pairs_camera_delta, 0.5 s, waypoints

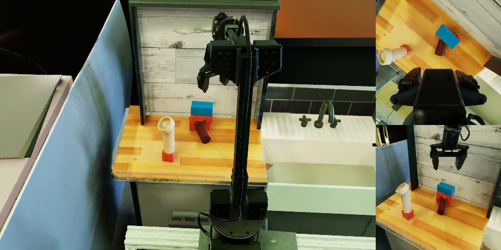R 61 -103 924, -15 69 70, 80 -33 50, 56. Camera 723, 0 -76 -65

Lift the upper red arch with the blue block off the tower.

position x=-20 y=+21 z=+65 rotation rx=-0.4 ry=-23.7 rz=-29.8
